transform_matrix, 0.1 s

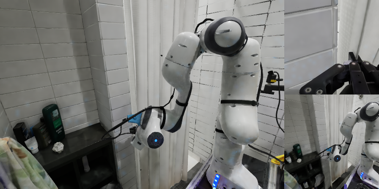R 478 98 151, 81 -45 -38, -50 -87 -2, 3. Camera -84 602 639, 67 -66 -34, -71 -70 -4
matrix: 0.321 -0.497 0.806 0.478 -0.203 -0.867 -0.454 0.098 0.925 -0.018 -0.379 0.151; gripper: 0.003

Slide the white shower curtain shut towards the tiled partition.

matrix: 0.328 -0.487 0.810 0.476 -0.179 -0.874 -0.453 0.108 0.928 0.003 -0.374 0.150; gripper: 0.000
